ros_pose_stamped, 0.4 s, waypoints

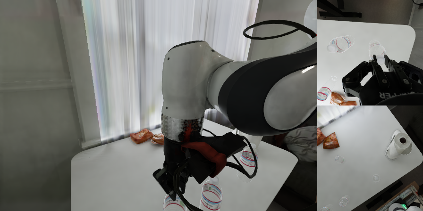R 345 441 225, -1 0 -100, -1 100 0, 27. Camera 172 626 533, 77 -56 -30, -58 -81 1
pose: {position: {x: 0.3453, y: 0.4405, z: 0.2251}, orientation: {x: 0.004, y: -1.000, z: -0.002, w: 0.005}}
gripper: {position: 0.0275}

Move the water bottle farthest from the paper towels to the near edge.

pose: {position: {x: 0.3271, y: 0.4394, z: 0.1945}, orientation: {x: -0.002, y: -1.000, z: 0.000, w: -0.001}}
gripper: {position: 0.0000}
